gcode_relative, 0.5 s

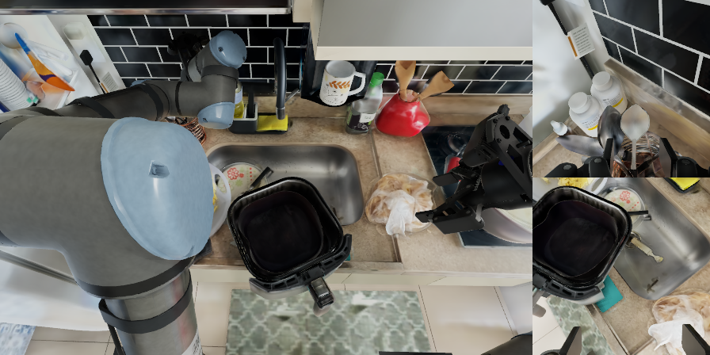R 316 -257 313, 27 37 -89, 81 -58 0, 87. L 728 304 207, 39 61 -69, 70 -68 -21, 45. Camera 79 27 756, 53 2 -84, 2 -100 -1

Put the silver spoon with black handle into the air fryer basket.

T1 G91 G1 X0.0 Y0.0 Z0.0 A0.0 B0.0 C0.0 S87.6
T2 G91 G1 X-0.5 Y-0.3 Z-0.6 A0.2 B0.0 C-0.1 S45.1
